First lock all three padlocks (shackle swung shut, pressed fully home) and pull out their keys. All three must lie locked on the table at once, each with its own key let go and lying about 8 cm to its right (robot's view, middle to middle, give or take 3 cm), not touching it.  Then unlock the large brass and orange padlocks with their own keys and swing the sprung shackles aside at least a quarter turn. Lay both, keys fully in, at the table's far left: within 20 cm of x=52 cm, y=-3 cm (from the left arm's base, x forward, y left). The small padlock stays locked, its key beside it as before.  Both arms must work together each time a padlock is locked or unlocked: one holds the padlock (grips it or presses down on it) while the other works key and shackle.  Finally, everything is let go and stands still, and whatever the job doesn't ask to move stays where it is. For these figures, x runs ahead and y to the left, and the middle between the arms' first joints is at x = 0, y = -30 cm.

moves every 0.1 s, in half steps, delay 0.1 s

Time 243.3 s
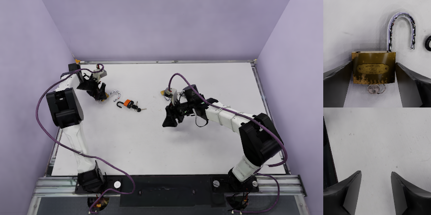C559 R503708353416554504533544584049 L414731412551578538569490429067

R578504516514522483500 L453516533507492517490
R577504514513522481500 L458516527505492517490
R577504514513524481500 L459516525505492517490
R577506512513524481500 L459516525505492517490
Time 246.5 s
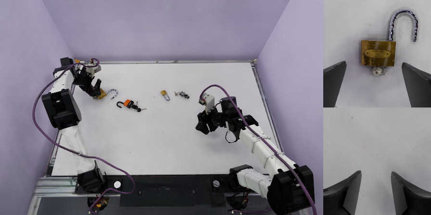C559 R543707350438567540566518573049 L405722415542580544573500431089

R496496501 L502508501
R496496501 L502508501
R496496501 L501508502
R496496501 L501508502
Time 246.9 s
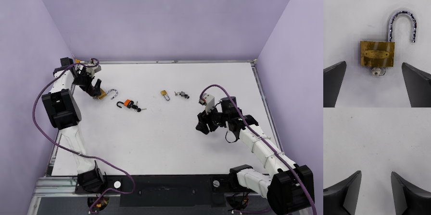C559 R543707350438567540566518573049 L406722415543579544572499431089

R496496501 L501508502
R499496502 L500508500
R499496502 L500508500
R499496502 L500508500
R496494501 L500508500
R496494501 L501508502
R499496502 L500508500
R499496502 L500508500
R499496502 L500506500
R496494501 L489476491
R498496501 L479444479
R499496502 L470412469
L463386461
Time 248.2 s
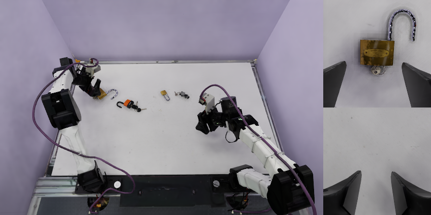C559 R543707350438567540566518573049 L405721414543579543573498431089

L465372454
L472364448
L488390453
L503420461
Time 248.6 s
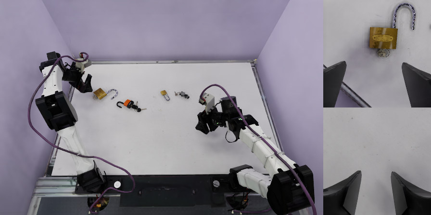C559 R543707350437567540566518573049 L397708412542579545574500432089

L513454467
L515466473
L511466480
L510464484
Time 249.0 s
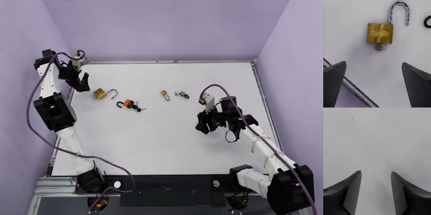C559 R543707350437567540566518573049 L397704409543580543573497432089

L509464487
L506468492
L503480497
hold
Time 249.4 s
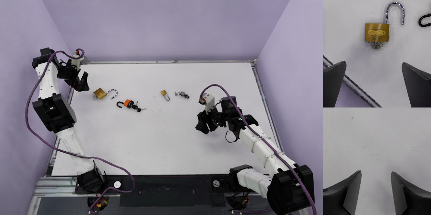C559 R543707350437567540566518573049 L398699407543579544573499431089

L499508502
L499510504
L499510504
L499510504
L499510504
L499510502
L499510502
L499508502
L499508504
L499508502
L497508503
L497506503
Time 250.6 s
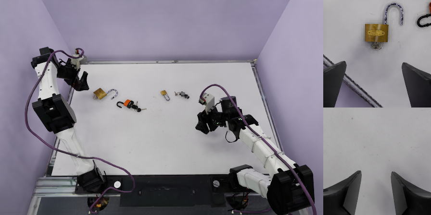C559 R543707350437567540566518573049 L398699407543579544572499431089

L499504502
hold
L499498502
L499496502
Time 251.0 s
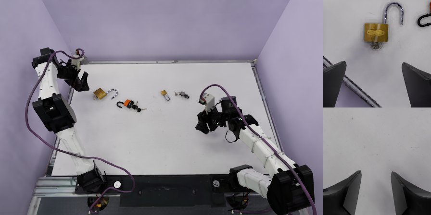C559 R543707350437567540566518573049 L398700407543579543572498431089

hold
hold
hold
hold
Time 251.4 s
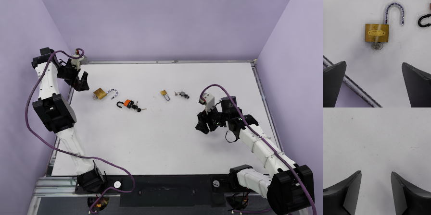C559 R543707350437567540566518573049 L398700407543579544572499431089

hold
hold
hold
hold
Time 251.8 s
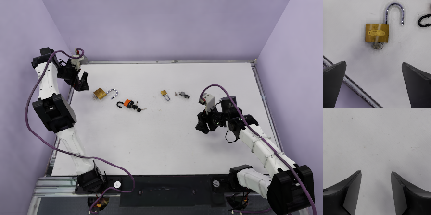C559 R543707350437567540566518573049 L398700407543579544572499431089

hold
hold
hold
hold
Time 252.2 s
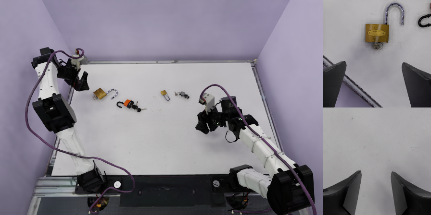C559 R543707350437567540566518573049 L398699407543579544572499431089

done
